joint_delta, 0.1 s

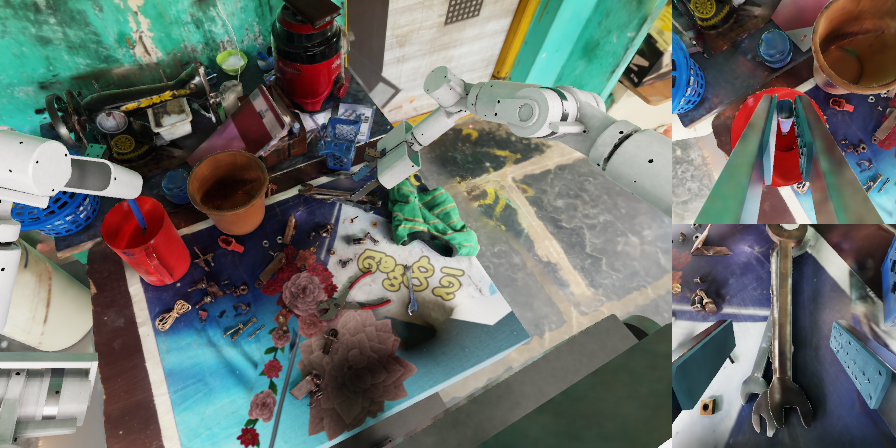R joints -13 90 -68 -18 26 -53 105, 607 -235 47, 19 65 -74, 83 -51 -24, 67. L joints -154 -91 128 -69 -33 94 -6, 658 232 278, 41 -23 -88, -56 -82 -4, 11. Camera 92 96 893, 45 -24 -86, -46 -89 0

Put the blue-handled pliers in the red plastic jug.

R476504506520499505488501 L580511502465540464506489
